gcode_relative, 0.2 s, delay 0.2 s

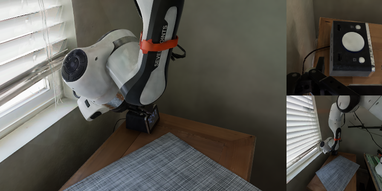R 528 -313 78, -9 -71 -70, -99 2 11, 87. Camera 255 336 513, 31 -82 -48, -94 -35 0

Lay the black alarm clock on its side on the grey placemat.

G91 G1 X-2.2 Y-8.1 Z-7.9
